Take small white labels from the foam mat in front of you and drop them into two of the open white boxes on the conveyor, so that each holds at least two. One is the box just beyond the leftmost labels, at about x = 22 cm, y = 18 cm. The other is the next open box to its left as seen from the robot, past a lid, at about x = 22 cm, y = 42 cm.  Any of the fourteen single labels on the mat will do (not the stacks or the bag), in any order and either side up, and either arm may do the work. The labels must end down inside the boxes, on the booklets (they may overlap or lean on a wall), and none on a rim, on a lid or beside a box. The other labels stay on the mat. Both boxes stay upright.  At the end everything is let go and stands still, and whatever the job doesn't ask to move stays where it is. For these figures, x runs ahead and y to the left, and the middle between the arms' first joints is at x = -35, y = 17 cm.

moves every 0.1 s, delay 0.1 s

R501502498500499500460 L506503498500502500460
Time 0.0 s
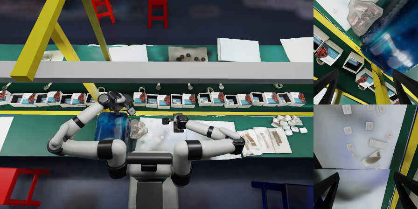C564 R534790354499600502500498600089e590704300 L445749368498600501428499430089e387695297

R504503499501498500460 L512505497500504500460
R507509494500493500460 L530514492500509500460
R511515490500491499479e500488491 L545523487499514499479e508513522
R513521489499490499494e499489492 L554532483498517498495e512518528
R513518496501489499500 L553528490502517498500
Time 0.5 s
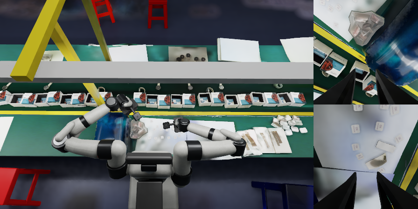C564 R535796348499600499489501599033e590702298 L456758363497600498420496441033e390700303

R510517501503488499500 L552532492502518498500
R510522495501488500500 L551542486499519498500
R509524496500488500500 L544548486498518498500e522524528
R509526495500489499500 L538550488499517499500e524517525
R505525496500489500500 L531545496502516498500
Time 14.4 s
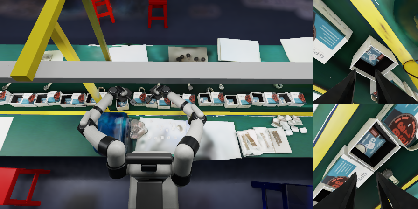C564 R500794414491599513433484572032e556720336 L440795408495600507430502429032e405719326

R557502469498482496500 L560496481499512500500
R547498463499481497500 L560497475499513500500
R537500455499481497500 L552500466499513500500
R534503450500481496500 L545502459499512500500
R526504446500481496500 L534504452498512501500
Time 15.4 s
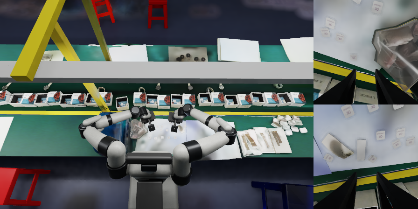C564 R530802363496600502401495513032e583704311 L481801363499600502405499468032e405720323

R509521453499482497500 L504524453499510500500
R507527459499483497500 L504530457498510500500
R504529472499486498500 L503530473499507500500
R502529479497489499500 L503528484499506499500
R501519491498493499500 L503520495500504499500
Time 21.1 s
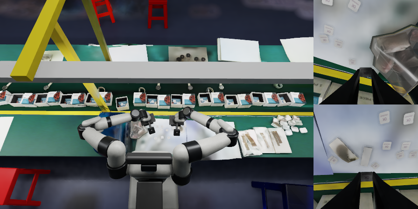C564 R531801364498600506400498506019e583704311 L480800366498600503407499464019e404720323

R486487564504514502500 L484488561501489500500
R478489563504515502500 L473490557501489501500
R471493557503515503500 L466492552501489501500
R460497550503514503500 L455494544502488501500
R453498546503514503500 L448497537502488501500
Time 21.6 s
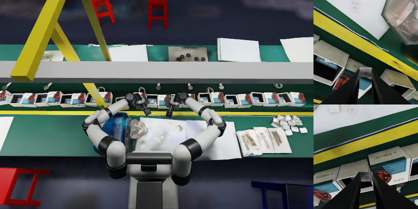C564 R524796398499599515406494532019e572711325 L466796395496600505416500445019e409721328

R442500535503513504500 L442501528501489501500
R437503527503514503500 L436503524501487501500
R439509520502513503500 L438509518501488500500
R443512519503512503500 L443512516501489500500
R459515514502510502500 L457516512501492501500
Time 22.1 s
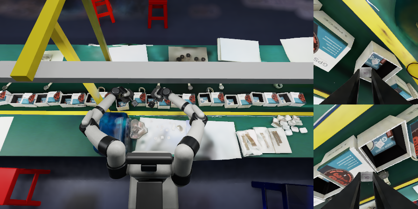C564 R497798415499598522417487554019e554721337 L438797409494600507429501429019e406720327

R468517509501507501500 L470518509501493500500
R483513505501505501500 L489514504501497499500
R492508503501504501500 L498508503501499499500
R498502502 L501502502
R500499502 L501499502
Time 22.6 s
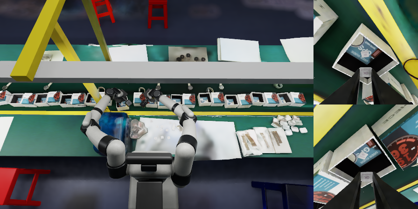C564 R487804418501597523423486562019e542727340 L426804412492599508435501424019e407723327

R499498502 L499498501
R499498502 L499498501
R500498501 L500498502
R500498502 L500499501
R500499501
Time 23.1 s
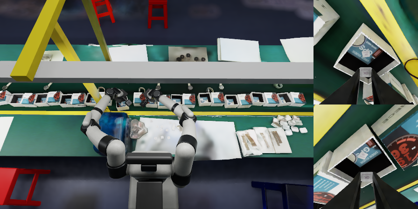C564 R487805418501597523423486562019e542727340 L427804413493599508435502424019e407723327

R500498501
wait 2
R500503502 L500504499
R500507503 L500508499
R500517503 L500518499
R498526500 L501525499
R497526498 L503526499
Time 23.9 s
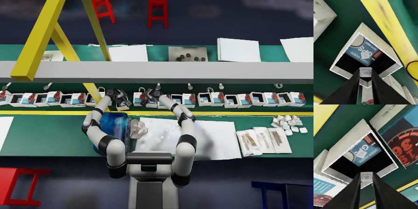C564 R488808421501597525424484563019e540729340 L426808413492599509436502423019e408725327

R497523498 L503523499
R497514499 L502513501
R497509498 L502507501
R497504498499498500514 L502502502500500500514
R498502498499499500514 L501500501500500500514
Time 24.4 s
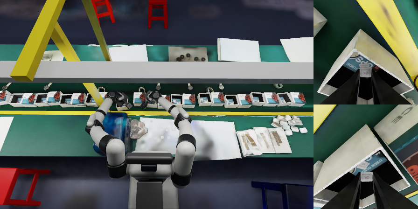C564 R487816421501597524424485563021e535732340 L426816412493599508435502424021e410730329

R499502498499499500509 L501500500500500500509
R499502498
R499502498
R499502498
hold
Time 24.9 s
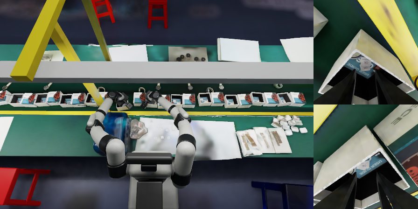C564 R487816421501597524424485563032e535732340 L426816412493599508436502424031e411730329

hold
hold
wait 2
R500497500 L501497500
R500494500 L500494500
R500483500 L499483500
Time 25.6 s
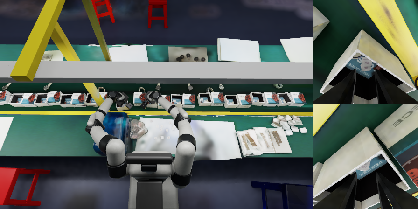C564 R487816420501597524423485563032e535732340 L427816412493599508435502424031e411730329

R501473499 L497474499
R505463502 L496463501
R506459503 L496458502
R505469503 L495468501
R504480502 L495480501
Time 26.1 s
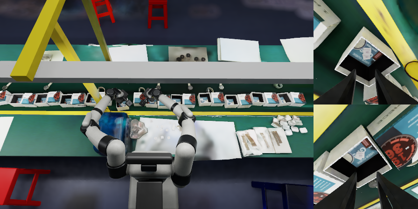C564 R485802419499597523423484562032e541727340 L428802412494599508435502424031e406723326

R504491500 L497492499
R504497500 L498497498
R503498501 L498498499
R503497501 L498498500
R502497501 L498498500
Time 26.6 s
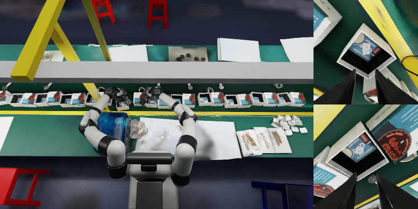C564 R485800419499597524423484562032e542725340 L427799412494599509435502424031e405721326

R502498501 L498498500
R502498501 L499498500
hold
hold
hold
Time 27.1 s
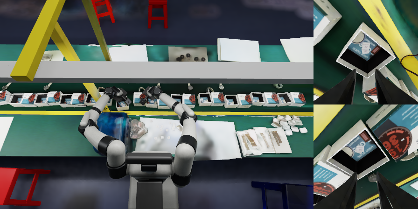C564 R486799420500597524423485562032e542725340 L427799412493599508435502424031e405721326

hold
hold
hold
hold
hold
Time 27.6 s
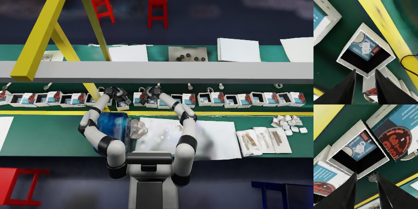C564 R486799420500597524423485562032e542725340 L427799412493599508435502424031e405721326

hold
hold
hold
hold
hold
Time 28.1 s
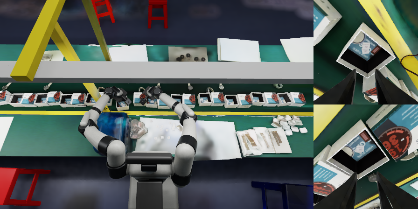C564 R486799420500597524423485562032e542725340 L427799412493599508435502424031e405721326

hold
hold
hold
hold
hold
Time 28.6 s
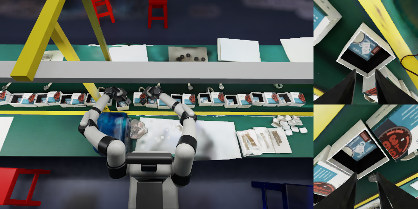C564 R486799420500597524423485562032e542725340 L427799412493599508435502424031e405721326

done
